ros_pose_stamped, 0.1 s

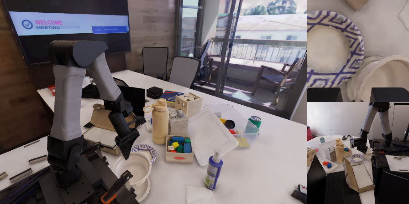R 214 22 94, 12 -45 -88, -26 -87 41, 8. Camera -31 -405 592, 63 64 -44, 70 -71 -2
pose: {position: {x: 0.2138, y: 0.0216, z: 0.0944}, orientation: {x: 0.964, y: -0.112, z: 0.088, w: 0.225}}
gripper: {position: 0.0083}

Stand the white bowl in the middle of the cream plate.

pose: {position: {x: 0.2071, y: 0.0207, z: 0.0653}, orientation: {x: 0.965, y: -0.108, z: 0.088, w: 0.221}}
gripper: {position: 0.0074}
